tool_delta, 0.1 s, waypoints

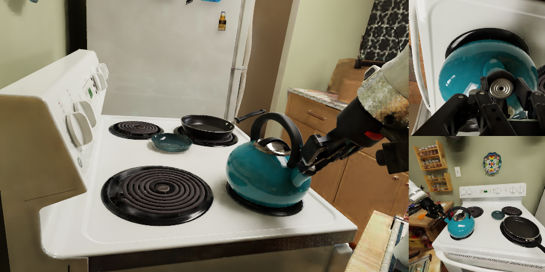R 241 204 495, -24 84 49, -90 0 -45, 38. Camera 370, 4 33 94, 99 -13 0

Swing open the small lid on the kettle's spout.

R496500495501521501462
